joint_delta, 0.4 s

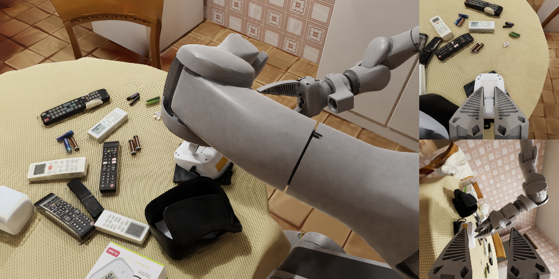R joints -24 -71 -93 -79 -35 52 -48, 454 -117 161, 40 92 -1, 35 -14 93, 119. L joints -27 13 122 -87 -167 1 59, 570 6 68, 31 7 -95, 15 -99 -2, 29. Camera 90 507 865, 44 -50 -75, -75 -66 0

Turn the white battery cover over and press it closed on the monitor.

R500500500500500500500501 L498502500499500500501519
